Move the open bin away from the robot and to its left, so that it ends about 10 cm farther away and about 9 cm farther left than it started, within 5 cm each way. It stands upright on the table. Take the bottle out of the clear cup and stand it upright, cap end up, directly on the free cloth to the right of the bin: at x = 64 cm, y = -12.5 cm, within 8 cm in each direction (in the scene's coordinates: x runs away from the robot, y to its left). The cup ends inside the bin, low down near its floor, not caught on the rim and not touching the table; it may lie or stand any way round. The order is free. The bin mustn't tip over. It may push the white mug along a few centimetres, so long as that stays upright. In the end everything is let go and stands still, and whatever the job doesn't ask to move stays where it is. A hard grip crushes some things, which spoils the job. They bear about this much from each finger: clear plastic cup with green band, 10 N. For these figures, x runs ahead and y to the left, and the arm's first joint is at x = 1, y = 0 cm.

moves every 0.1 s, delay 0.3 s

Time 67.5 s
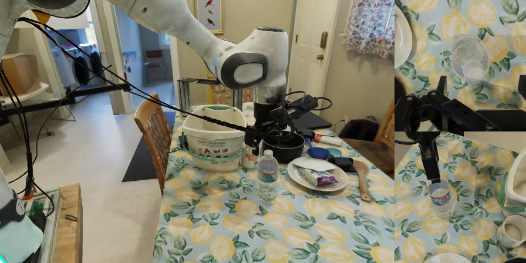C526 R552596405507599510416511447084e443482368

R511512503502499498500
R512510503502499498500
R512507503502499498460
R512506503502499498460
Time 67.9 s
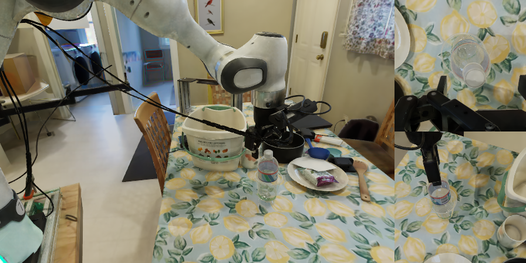C526 R551599405507599510416511447084e444483368

R512506503502499498460
R512506503502498498460
R511506502501498498460
R509505502501499498460
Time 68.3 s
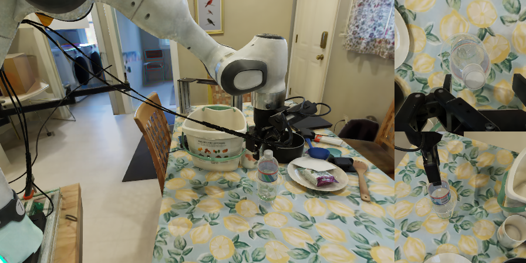C526 R552600405507599510416511447069e444484368

R506503502500499499460
R502501502500499500461
R500499501500500500470
R499499500500500500473
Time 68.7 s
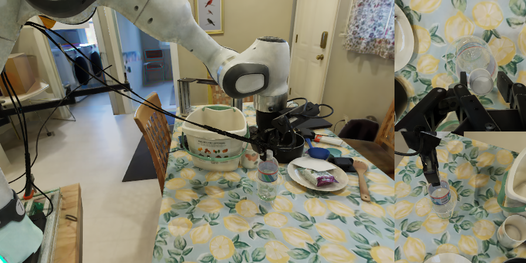C526 R554601406508599512417513446034e446485368

R498499499500500500473
R498499499500500500473
R498499499
R498499499
R498499499
R498499499
R498499499
R498499499
R498499499
R498499499
R498499499
R498499499
R498499499
R498499499
R498499500
R499499500
hold
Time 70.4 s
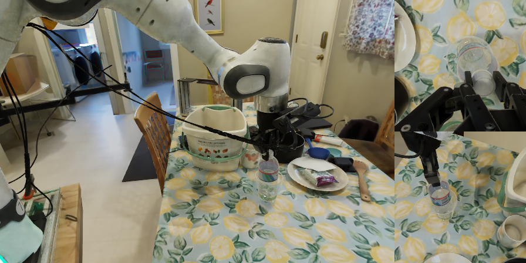C526 R555602406509599512417514446027e446486368

R503487504497500502490
R505476507495500504490
R508465510492500506490
R511457511489501507490
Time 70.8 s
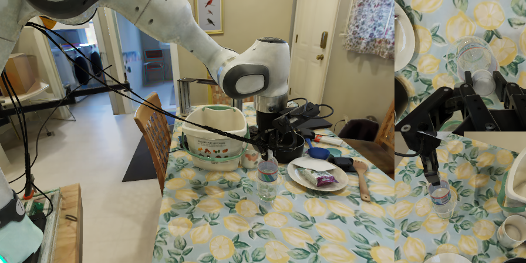C526 R554601406509599512417514446027e446485368

R512451509489502506490
R512449507489503505490
R511448502491504503490
R509448497493505502490
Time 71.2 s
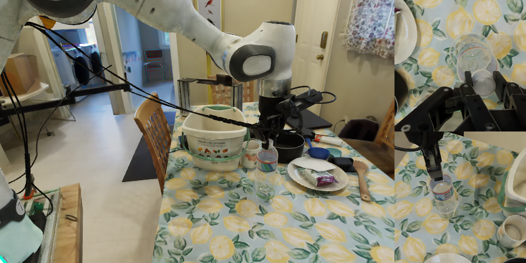C526 R555591409503600509418507444027e445485369

R502459486494511501490
R495470475494517501490
R488485465494523501490
R482497460495527502490
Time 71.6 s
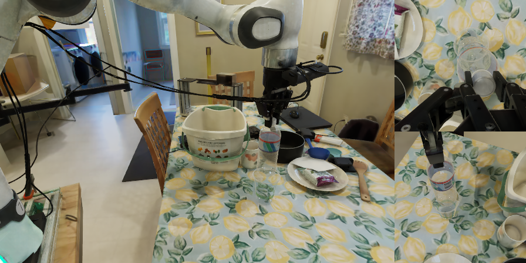C526 R556574411500600505417503444027e445484369

R478504458495529502490
R477506459496530501490
R477507460497530500490
R476507461497530499490
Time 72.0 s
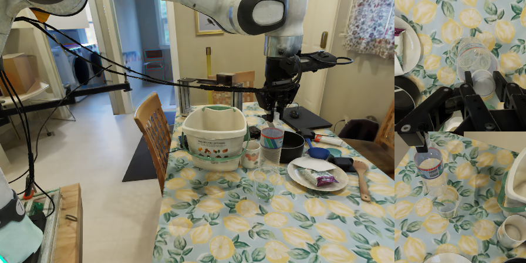C526 R555569402499600503408501462027e442480367

R476512462498530499490
R476517463498530499490
R482514475498522500490
R486523483499517500490
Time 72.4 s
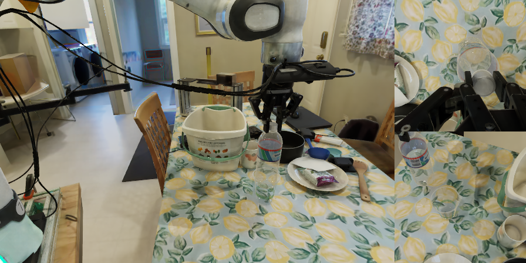C526 R549572390499600502401499488027e437474363

R490530489499514499490
R493538490499513499490
R496544493498510499490
R500545496498508499490
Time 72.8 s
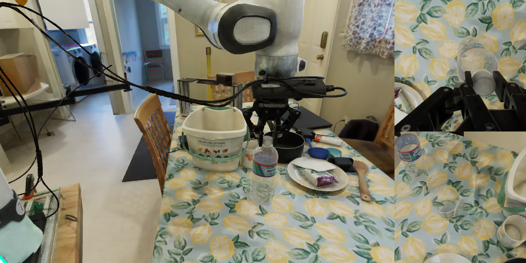C526 R544579381499600502400499509027e434471361

R504543498498506499490
R507538500498505499490
R508532502498504499490
R508526503498503499490
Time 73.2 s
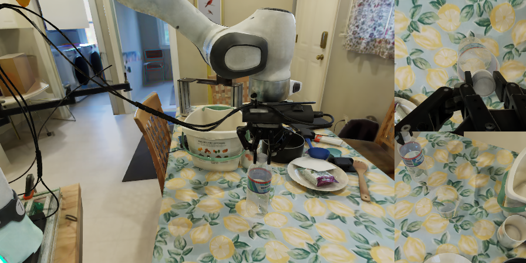C526 R541589378499600502401499515027e435472361

R508521503498503500490
R508518503499503500490
R509512502499503499490
R510511502
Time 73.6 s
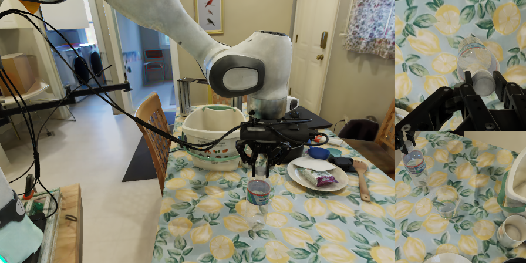C526 R540598378499600501401499516027e438475363

R509511502
R509513502
R508514501
R508514501
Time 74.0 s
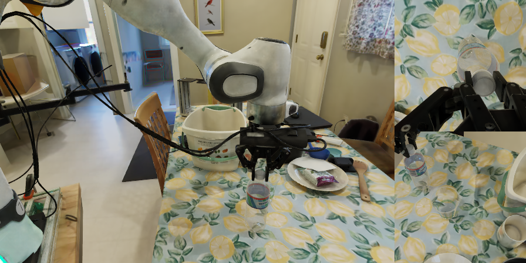C526 R540601378499600501401499516027e439476364

R508511501
R508508501
R508506501
R508505501
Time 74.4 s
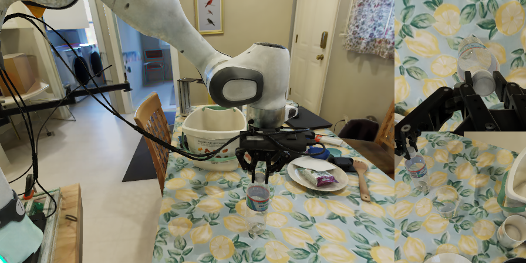C526 R540604378500600501401500517027e440477364

R508504501
R507503501
R506502501
R504501501
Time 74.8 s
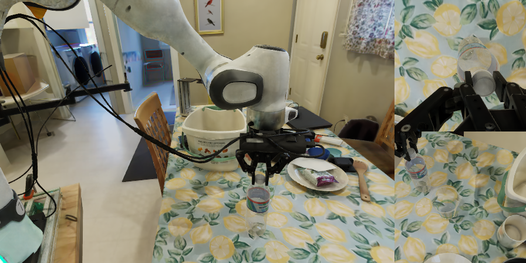C526 R541605378500600501401500517027e440478364

hold
hold
hold
R498499499
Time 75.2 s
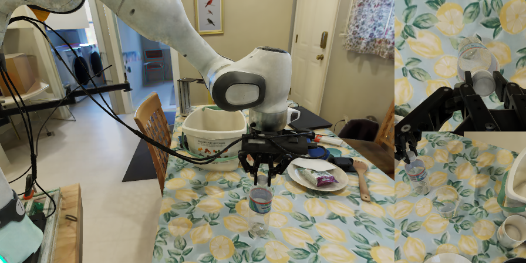C526 R543606379501600500402500519027e441479365

R498499499
R498499499
R498499499
R498499499
R498499499
R498499499
R498499499
R498499499
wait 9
R500499500500500500525
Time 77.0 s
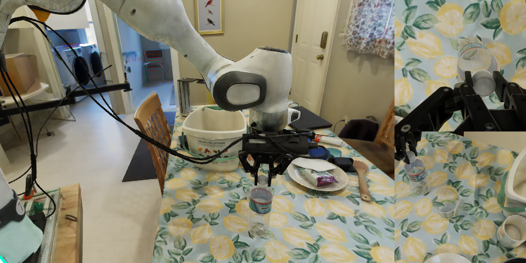C526 R543606379500600500402500518027e442479365

R500499500500500500525
R500499500500500500525
R500499500500500500518
R500500500500500500510
hold
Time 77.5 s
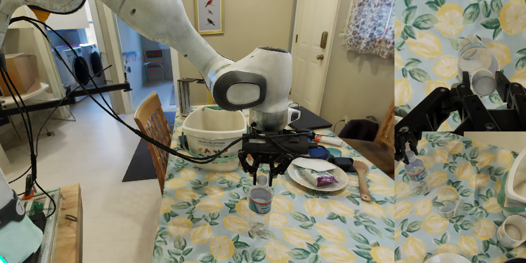C526 R543606379500600500402500518037e442479365

hold
hold
hold
hold
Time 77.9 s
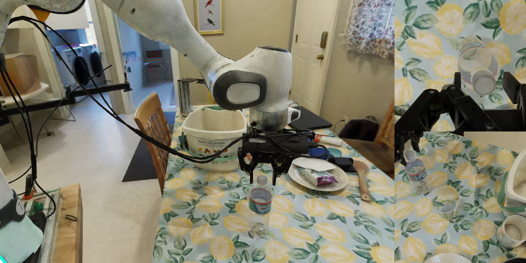C526 R542605379500600500402500518052e441478364

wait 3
R500486500
R500471500
R502462505
R505458511
R510470524
R515485536
R517498542
R521506547
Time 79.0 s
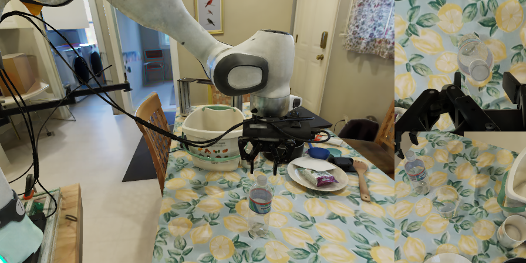C526 R543596380500600500402500519052e439476364

R525510547
R528511548
R525511537
R525516536499499500486
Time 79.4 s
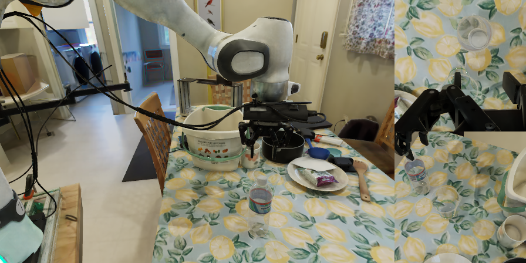C526 R545592391500600501402500519052e439477366

R525521537499499500486
R524523537499500500488
R521534532
R517542526
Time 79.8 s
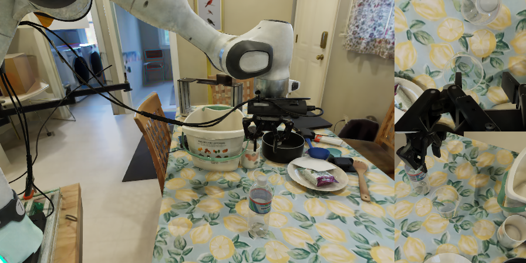C526 R550594403499600501402499519041e444485371

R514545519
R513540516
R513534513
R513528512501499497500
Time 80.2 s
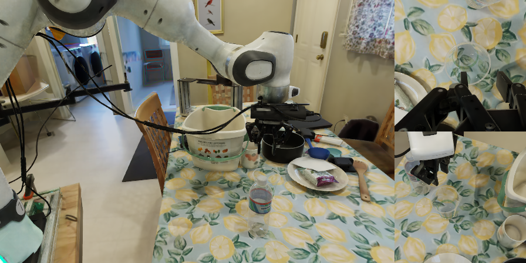C526 R553603409498600500402498519037e448492374

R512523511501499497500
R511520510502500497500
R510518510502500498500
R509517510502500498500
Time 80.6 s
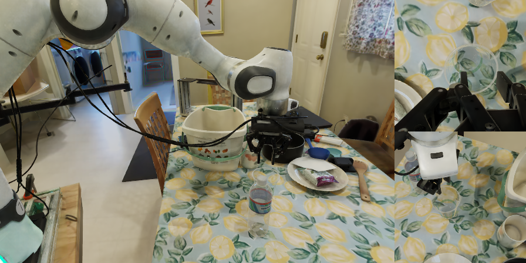C526 R553610410498600498402498519037e450498376

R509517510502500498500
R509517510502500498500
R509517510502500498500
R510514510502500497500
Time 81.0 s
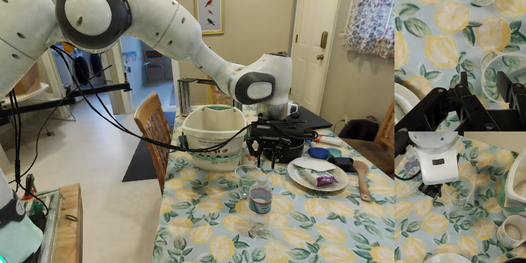C526 R553614410498600498402498519037e451500376

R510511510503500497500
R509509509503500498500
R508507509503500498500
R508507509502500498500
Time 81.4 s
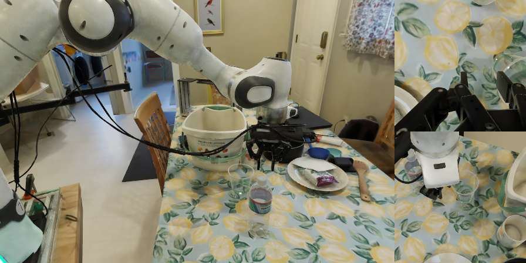C526 R554616410498600498402498519037e452501377

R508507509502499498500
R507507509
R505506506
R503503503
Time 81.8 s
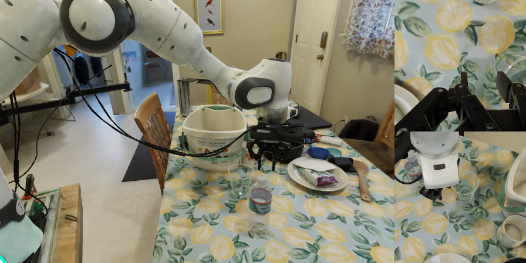C526 R554617411499600498402499519037e452502377

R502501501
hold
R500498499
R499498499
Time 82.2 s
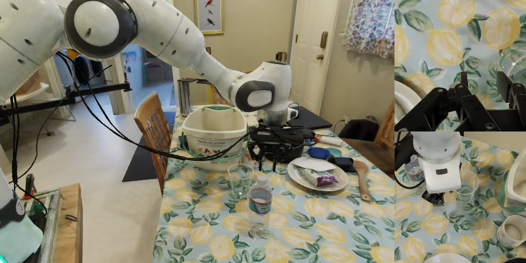C526 R556619413500600500402500519037e453504377

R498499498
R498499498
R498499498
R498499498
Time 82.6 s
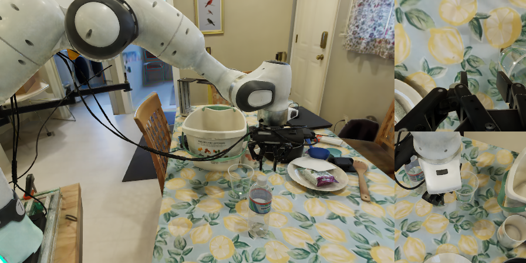C526 R556619413500600500402500518037e453504377

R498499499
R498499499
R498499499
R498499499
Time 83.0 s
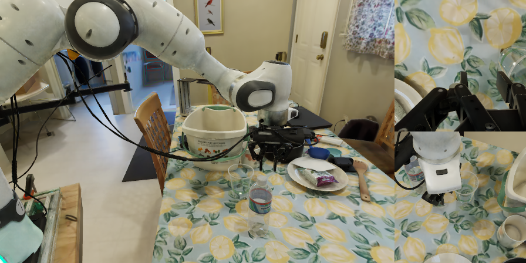C526 R556619413500600500402500518037e453504377

R498499499
R498499499
R498499499
R498499500
R485499504
R473499509
R463498513
R461497515
R463495514
R471495509500503499500
R476495506501504499500
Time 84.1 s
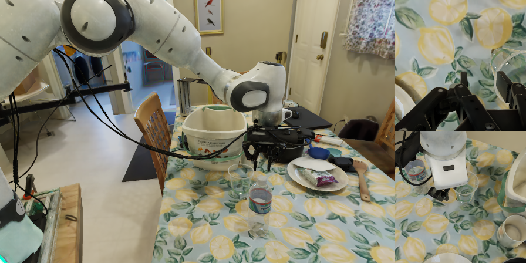C526 R550619415499600500401499516037e451501378

R482496504501504499500
R485497504500504498500
R487497505500503498500
R488498506500503498500
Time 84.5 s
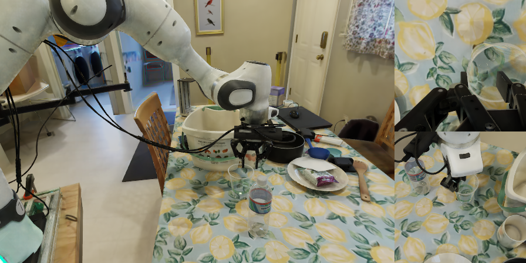C526 R542619418498600500401498516037e447495380

R489497506500503498500
R490497506500503498500
R491497506500503498500
R494497505500503498500
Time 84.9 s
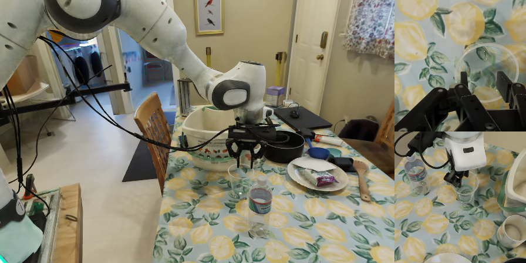C526 R538619419497600500401498516037e445492380

R497498504500503498500
R500498503500503498500
R501498503500503498500
R501498503500503497500
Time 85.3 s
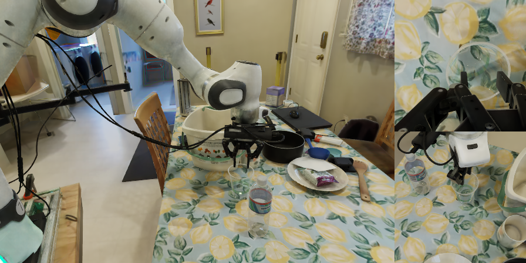C526 R535619419497600500401497516037e443491380

R501498503500503497500
R500498502500502498500
R500498501
hold
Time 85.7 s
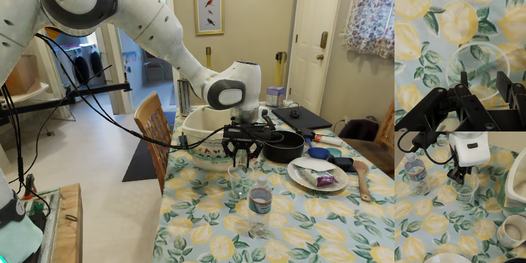C526 R535618420498600500402498517037e443490380

hold
hold
hold
hold
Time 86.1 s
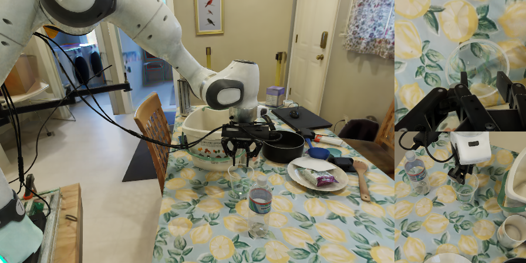C526 R535618420499600500402499519037e443490380

hold
R500509500
R499517500
R499523500
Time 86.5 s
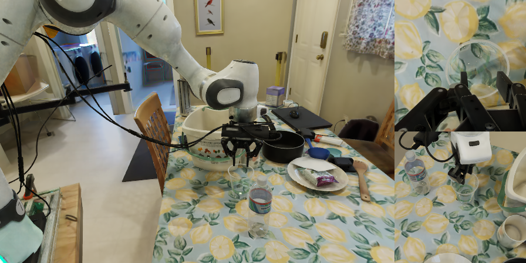C526 R535618420499600500402500518037e443490381

R501527500
R503523500
R505519500
R506516501
R506511501501501500519
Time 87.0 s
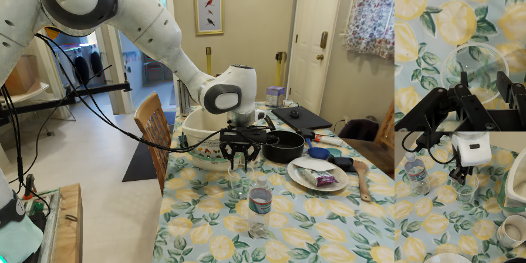C526 R533622420499600500402499518037e443491381

R506509502501501500519
R506507502501501500517
R506507502501500500509
R506507502
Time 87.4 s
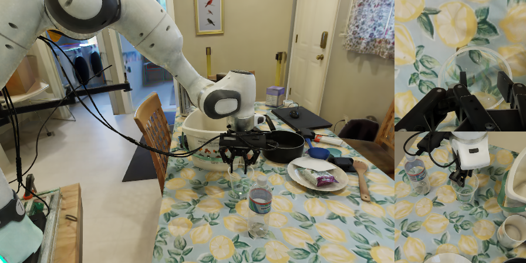C526 R533625419499600499402500518043e444493381

R506507502
R506506502
R505504502
R504503503
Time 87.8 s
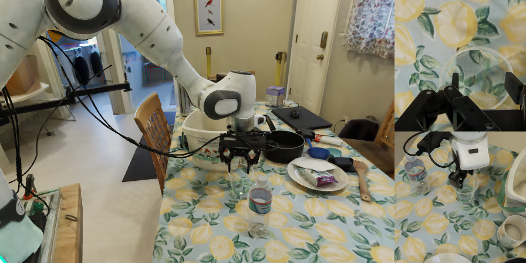C526 R533626419500600500402500518057e444493381

R502501503
R501500502
R500502501
R499506500
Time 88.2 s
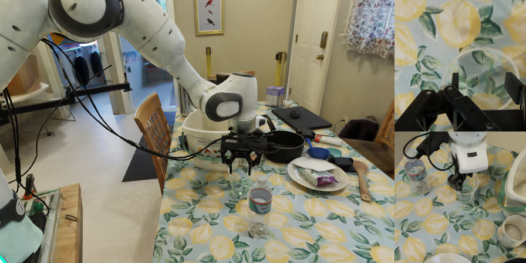C526 R535627420500600500402500519057e445494381

R498509499
R499510499
R500509500
R500509500
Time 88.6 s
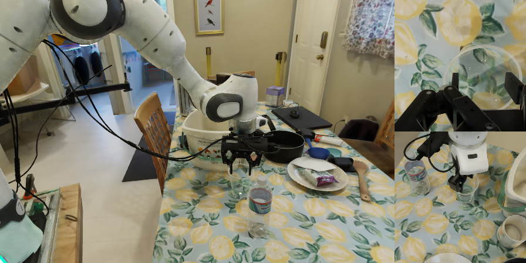C526 R535628420500600500402500519057e446495382

R500508500
R500507500
R500505500
R500502500
